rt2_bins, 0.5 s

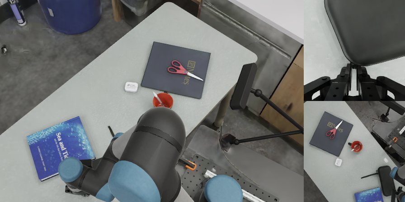R 443 188 31, 0 0 -100, -81 -58 0, 7. Camera 51 342 1304, 26 -43 -86, -85 -52 0

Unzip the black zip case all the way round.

0 129 128 129 129 127 124 254
